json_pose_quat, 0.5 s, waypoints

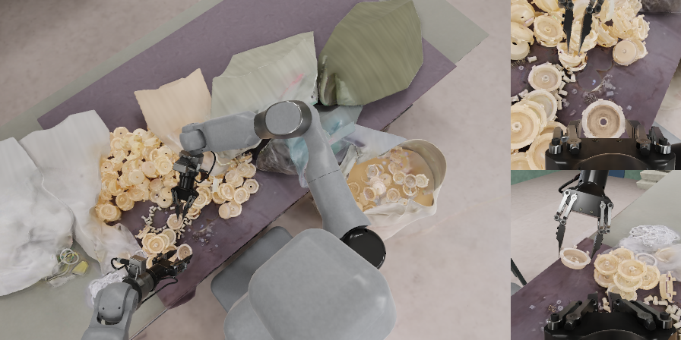R 413 101 105, -46 68 -58, 83 56 0, 14. L 314 162 88, 10 -58 -81, -80 -53 28, 58. Camera 121 6 1201, 23 -19 -95, -64 -77 0
{"right": {"position": [0.413, 0.101, 0.105], "rotation": [0.405, -0.416, -0.785, -0.216], "gripper": 0.014}, "left": {"position": [0.314, 0.162, 0.088], "rotation": [0.253, 0.855, -0.416, 0.179], "gripper": 0.058}}

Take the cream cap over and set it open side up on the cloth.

{"right": {"position": [0.412, 0.115, 0.081], "rotation": [0.348, -0.393, -0.833, -0.171], "gripper": 0.013}, "left": {"position": [0.302, 0.160, 0.061], "rotation": [0.132, 0.828, -0.520, 0.164], "gripper": 0.047}}
